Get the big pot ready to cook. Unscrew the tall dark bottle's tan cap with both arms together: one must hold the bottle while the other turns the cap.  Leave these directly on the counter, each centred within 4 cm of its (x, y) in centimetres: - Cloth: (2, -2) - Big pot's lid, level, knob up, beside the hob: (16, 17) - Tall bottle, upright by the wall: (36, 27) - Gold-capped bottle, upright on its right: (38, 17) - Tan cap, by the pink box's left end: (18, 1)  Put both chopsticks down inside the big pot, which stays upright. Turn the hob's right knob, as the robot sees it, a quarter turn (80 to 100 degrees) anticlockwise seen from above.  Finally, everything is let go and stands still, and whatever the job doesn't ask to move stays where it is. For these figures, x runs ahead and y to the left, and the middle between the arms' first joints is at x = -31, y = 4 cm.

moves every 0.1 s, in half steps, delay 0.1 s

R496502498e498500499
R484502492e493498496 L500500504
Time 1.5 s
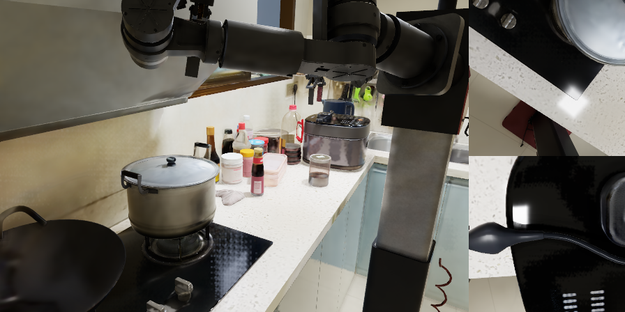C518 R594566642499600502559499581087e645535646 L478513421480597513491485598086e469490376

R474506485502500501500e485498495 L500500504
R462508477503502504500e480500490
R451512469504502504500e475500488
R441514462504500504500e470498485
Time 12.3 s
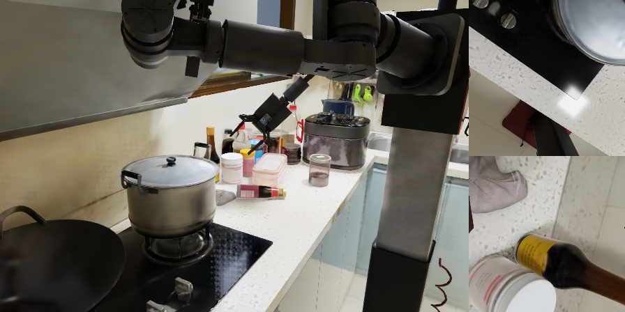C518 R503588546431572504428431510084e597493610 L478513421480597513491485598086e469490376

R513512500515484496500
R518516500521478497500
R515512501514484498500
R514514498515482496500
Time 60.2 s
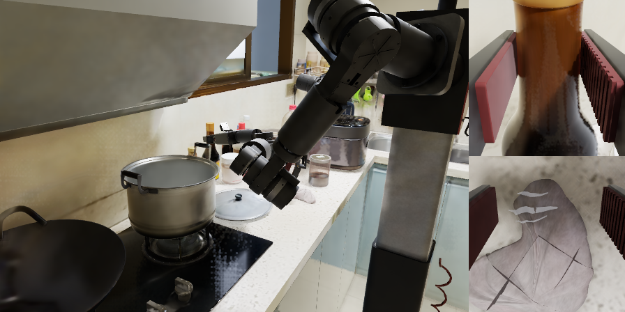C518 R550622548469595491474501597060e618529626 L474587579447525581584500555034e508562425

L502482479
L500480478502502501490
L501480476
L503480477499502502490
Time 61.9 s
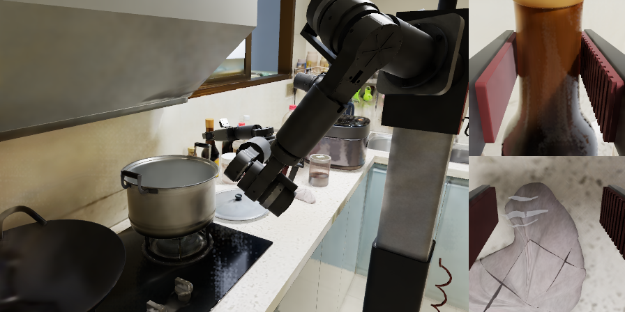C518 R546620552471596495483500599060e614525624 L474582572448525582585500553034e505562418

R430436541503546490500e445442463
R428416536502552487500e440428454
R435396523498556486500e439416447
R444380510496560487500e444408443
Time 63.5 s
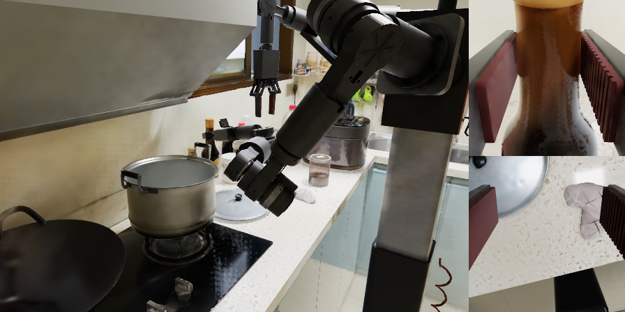C518 R527559551500600500575500566060e592482595 L474582572448525582585500553034e506563416

hold
L526506493500506500490e504504487
L593516475497516501490e521516459
L664524450497526501490e540528428
L704518427498532499490e555530407
L703504416499530497490e561524401
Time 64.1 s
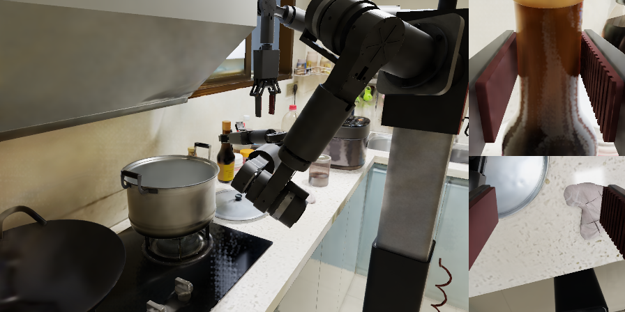C518 R527559551500600500575500566060e592482595 L503585563463525589592503538034e511566406

L664484421503522495490e556514414
L603484446503514495490e538508443
L540494478499506497490e516502477
L507500495
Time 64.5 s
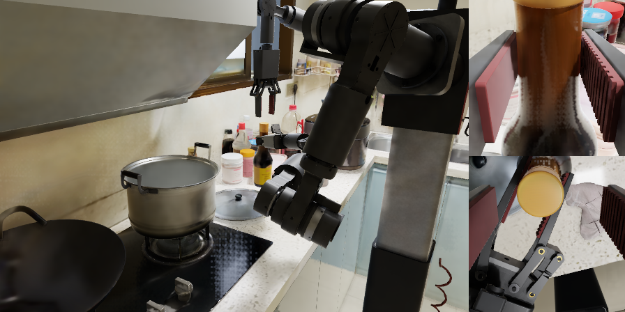C518 R527559551500600500575500566060e592482595 L526582552474525593596500527034e519568393

hold
hold
hold
R501512498500500500489
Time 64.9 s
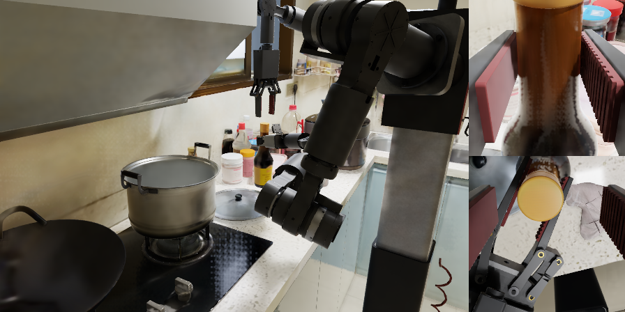C518 R527559551500600500575500566060e592482595 L526582552473525593596500527034e520568393

R500524496500500500489
R497530496500500500491
R499530497
R499530497
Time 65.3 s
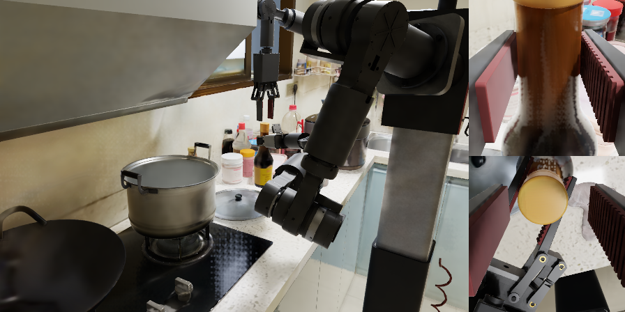C518 R527563550500600500575500566047e592484595 L526582552474525593596500527034e520568393

R500530496
R500530496
R499526497
R500514500500500500460
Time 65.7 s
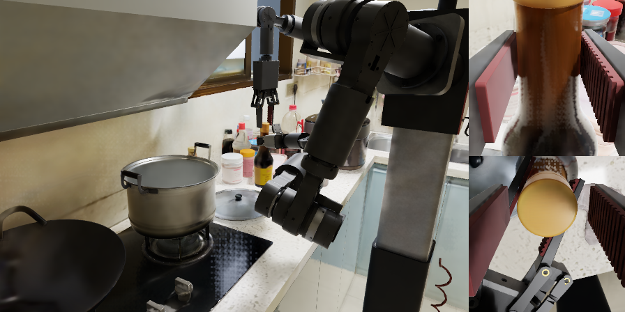C518 R527569549500600500575500567047e591487595 L526582552474525593596500527034e520568393

R500504500500500500460
R500502500500502500463
R500502500500502500468
R500500500500500500468
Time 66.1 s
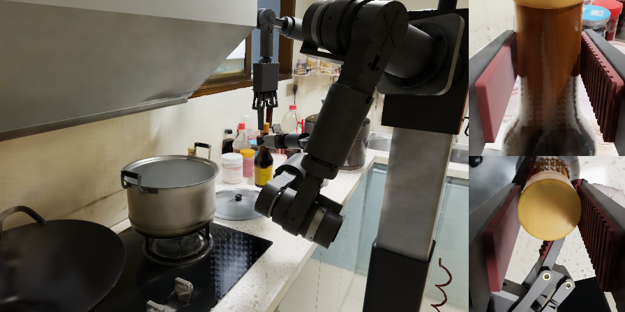C518 R527570549500600500575500567032e591487595 L526582552474525593596500527034e520568393

R499500502500500500468
R500500500500454500490
R500500500500408500490
R500500500500398500490
R500500500500398500490
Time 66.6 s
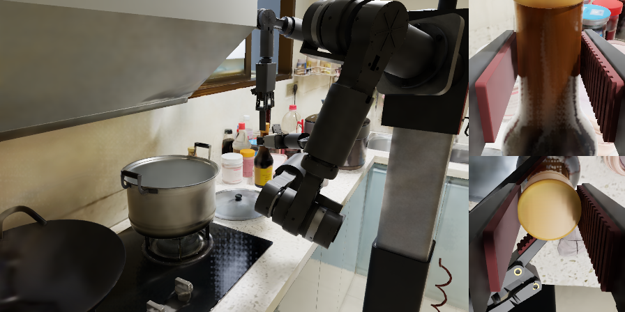C518 R527570549500600500528500596032e591487595 L526582552474525593596500527034e520568393

R500500500500398500490
R500500500500396500490
R500498500500428500490
R500496500500460500490
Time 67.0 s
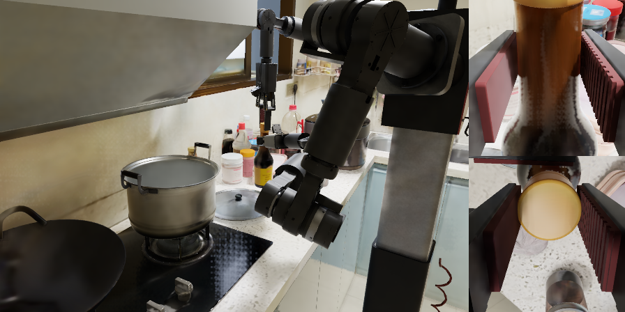C518 R527570549500600500459500591032e591486595 L526582552474525593596500527034e520568393

R500494500500464500490
R500496500500464500490
R500496500500464500490
R500494500500464500490
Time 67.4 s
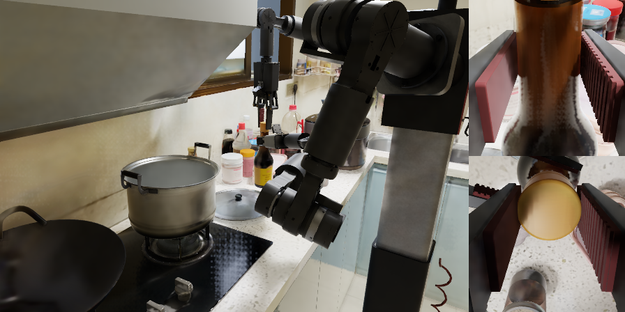C518 R527569549500600500435500576032e591486595 L526582552474525593596500527034e520568393

R500494500500464500490
R498496499500464500490
R498496499500434500490
R500498500500404500490
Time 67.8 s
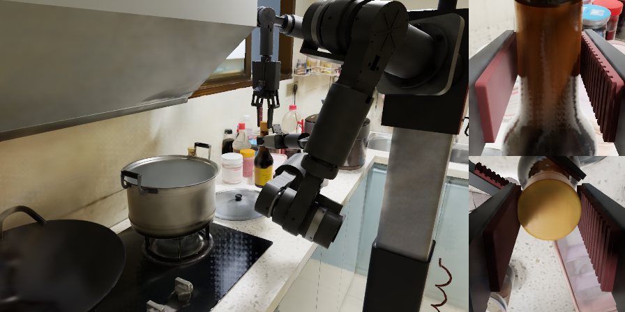C518 R527568549500600500411500546032e591485595 L526582552474525593596500527034e520568393

R501500498500400500490
R500500500500400500490
R500500500500400500490
R500500500500400500490
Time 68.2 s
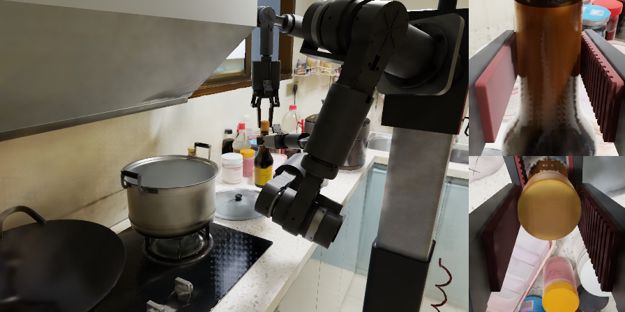C518 R527568549500600500405500469032e591484595 L526582552474525593596500527034e520568393

R500488500500444500490
R501476498500490500490
R501470498
R500470500
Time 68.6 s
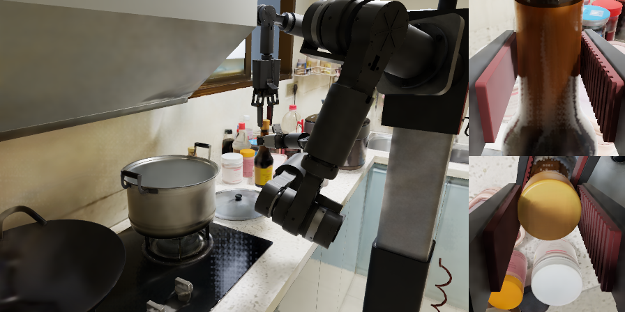C518 R527566549500600501416500446032e592483594 L526582552474525593596500527034e520568393

R500470500
R501470498
R501470498
R498482499
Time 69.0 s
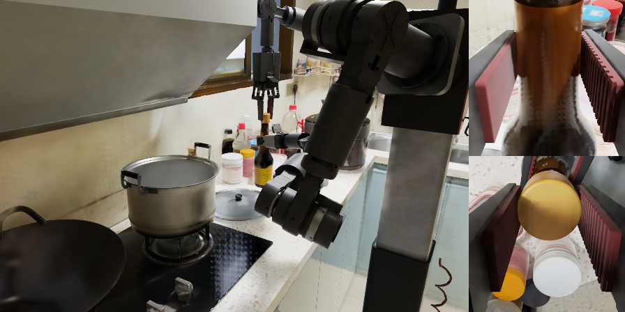C518 R527560549500600501416500446032e592480594 L526582552474525593596500527034e520568393

R498494499
hold
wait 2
L457502501501488503490e504504504
L350504492500460509490e510508521
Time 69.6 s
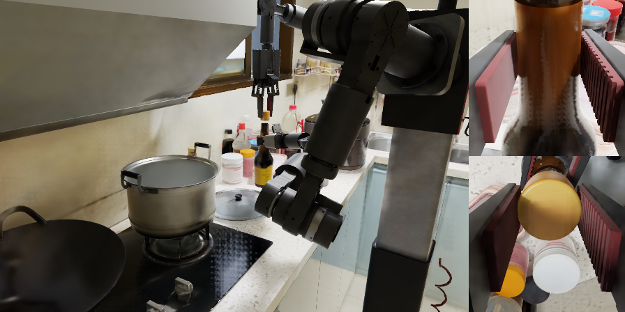C518 R527559549500600500416500446032e592479593 L524582552471525593596500530034e520569394

L244502466499432515490e515512537
L210496427499420515490e519514543
L251496403498424513490e520512541
L345498421498448508490e513508531
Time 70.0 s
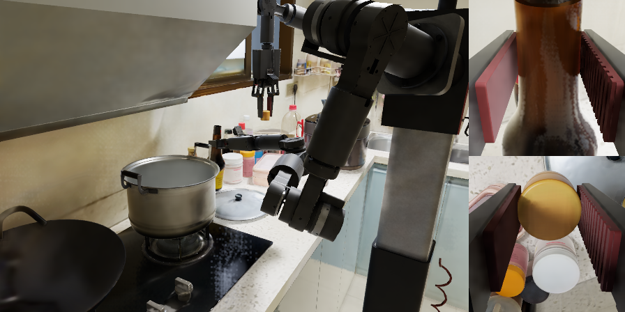C518 R527559549500600500416500446032e592479593 L469582538425520563566510575034e523571400

L443498467501480503490e505504512
L493500496
hold
hold
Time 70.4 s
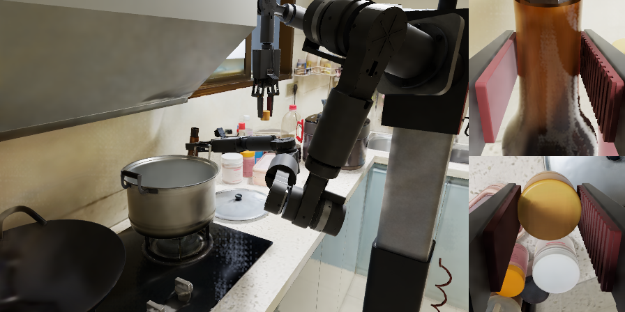C518 R527559549500600500416500446032e592479593 L462582534420519557559509580034e523571405

hold
L479514510500494496490e485496526
L434540525504478487490e453482581
L394538528510464485490e431466620
L402510518506468492490e445464602
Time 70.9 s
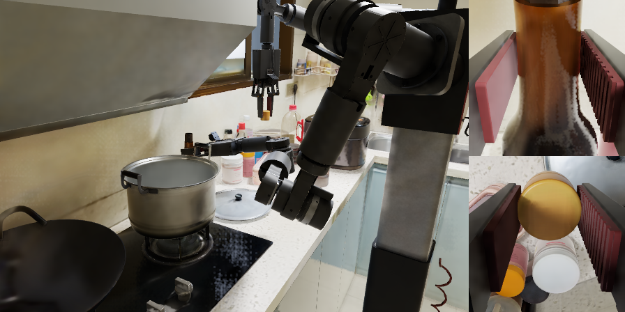C518 R527559549500600500416500446032e592479593 L450590538415525546548501588034e518569413

L451492509503484499490e475480550
L489494504
hold
hold
